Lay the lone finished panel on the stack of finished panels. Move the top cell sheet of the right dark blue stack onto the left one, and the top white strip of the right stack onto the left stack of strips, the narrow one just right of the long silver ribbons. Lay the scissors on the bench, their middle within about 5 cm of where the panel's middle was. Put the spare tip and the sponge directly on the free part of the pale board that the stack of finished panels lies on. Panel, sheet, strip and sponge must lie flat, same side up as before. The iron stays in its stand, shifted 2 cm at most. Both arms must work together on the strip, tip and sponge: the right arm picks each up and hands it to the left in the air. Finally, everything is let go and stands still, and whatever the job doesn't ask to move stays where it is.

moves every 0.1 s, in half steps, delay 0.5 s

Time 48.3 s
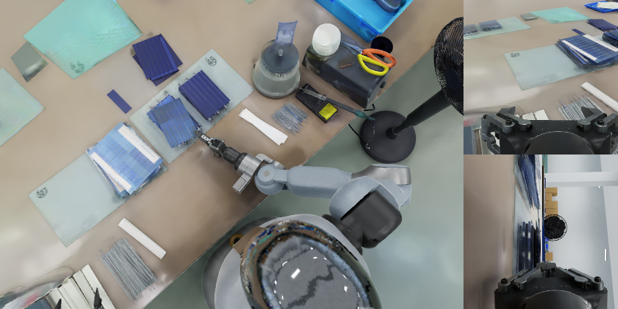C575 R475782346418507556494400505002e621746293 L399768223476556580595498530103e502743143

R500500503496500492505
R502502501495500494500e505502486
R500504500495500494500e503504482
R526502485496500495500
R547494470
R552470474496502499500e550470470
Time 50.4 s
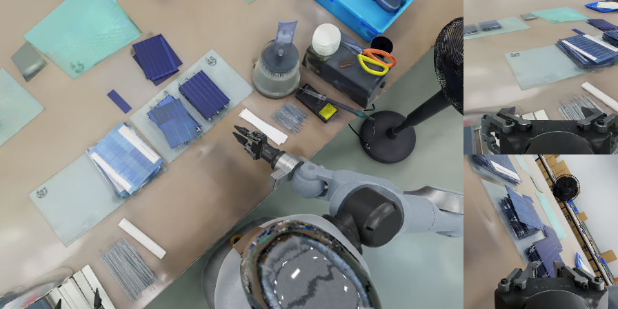C575 R511775347428530563516420558026e646726270 L399768223476556580595498530103e502743143

R538512503469514514500
R535514504470514513500
R532514504470514513500
R530514503469514512500e495502464
R530516503469514512500e492504464
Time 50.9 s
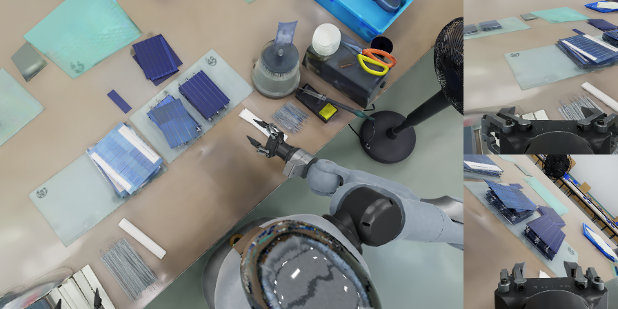C575 R524777349433539563535442574061e650719262 L399768223476556580595498530103e502743143

R528516503469516514500
R516510502482510507500
R517512500485508504500
R517512500481508508500
R519512502481508508500
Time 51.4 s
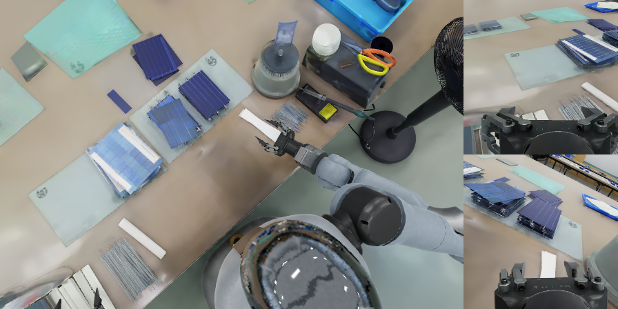C575 R532781350436549559551469581061e649718254 L399768223476556580595498530103e502743143

R513510500488504503500
R510508500490504503500
R511508498486506505500
R513510500485506506500
R513508502486506505500
